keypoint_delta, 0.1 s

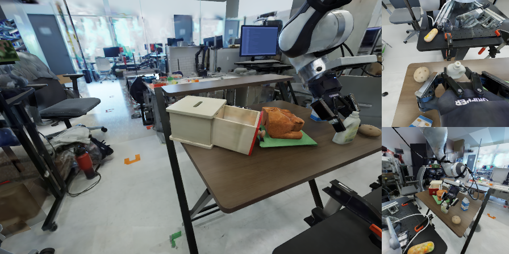R 447 219 398, 22 69 -68, -95 0 -31, 59. Camera 268, -2 45 89, 100 4 0

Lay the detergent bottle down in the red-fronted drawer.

R499497499463500490540500514
